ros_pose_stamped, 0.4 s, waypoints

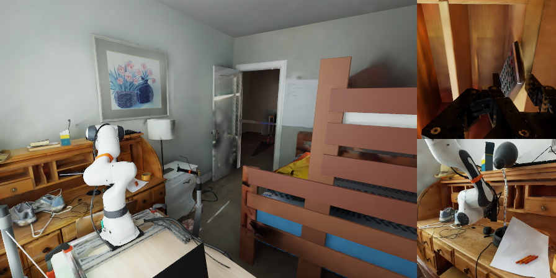R 763 -36 338, 95 32 1, 0 1 -100, 37. Camera -1081 362 971, 68 -70 -21, -72 -70 0
pose: {position: {x: 0.7633, y: -0.0362, z: 0.3382}, orientation: {x: -0.572, y: 0.412, z: -0.410, w: 0.579}}
gripper: {position: 0.0367}

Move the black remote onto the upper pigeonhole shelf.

pose: {position: {x: 0.7615, y: -0.0362, z: 0.3396}, orientation: {x: -0.575, y: 0.409, z: -0.412, w: 0.577}}
gripper: {position: 0.0002}
